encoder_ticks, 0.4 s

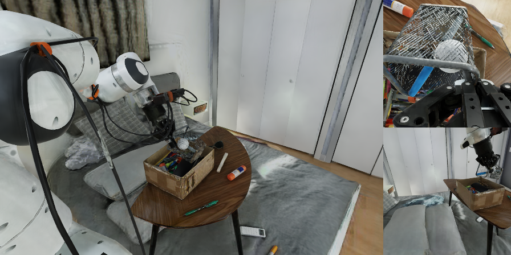R joints 12 -18 15 -125 -24 97 -69, 420 92 201, 2 -51 -86, -98 -17 8, 5. Camera -52 -343 590, 72 53 -45, 57 -82 -5
2189,1846,2216,626,1772,3146,1268,5

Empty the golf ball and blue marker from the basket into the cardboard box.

2205,1936,2289,646,1671,3088,1386,0
